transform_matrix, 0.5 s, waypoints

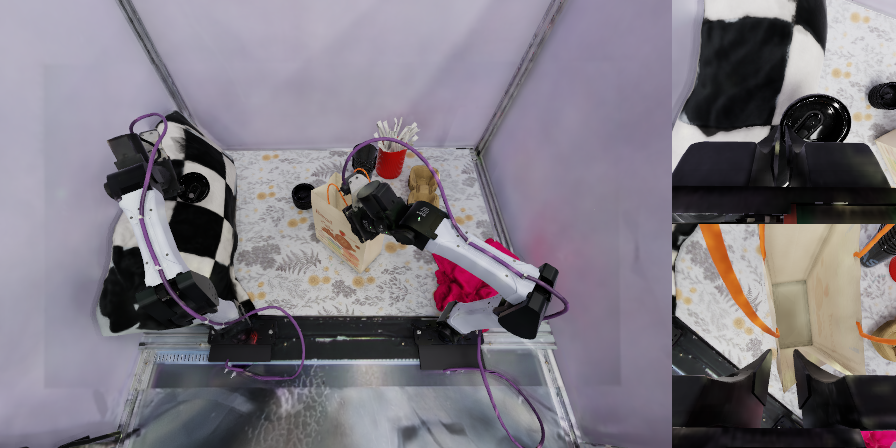R 227 -38 257, 55 47 -69, 66 -76 1, 26. L 316 458 312, 67 23 -71, 32 -95 0, 7. Camera -184 4 957, 51 2 -86, 1 -100 -2
right matrix: 0.519 0.655 0.549 0.227 0.462 -0.755 0.465 -0.038 0.719 0.012 -0.695 0.257; gripper: 0.026
left matrix: 0.670 0.325 0.667 0.316 0.228 -0.946 0.231 0.458 0.706 -0.002 -0.708 0.312; gripper: 0.007

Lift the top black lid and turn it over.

right matrix: 0.509 0.658 0.554 0.216 0.447 -0.753 0.484 -0.047 0.736 0.001 -0.677 0.301; gripper: 0.027
left matrix: 0.670 0.325 0.667 0.316 0.228 -0.946 0.231 0.457 0.706 -0.002 -0.708 0.312; gripper: 0.000
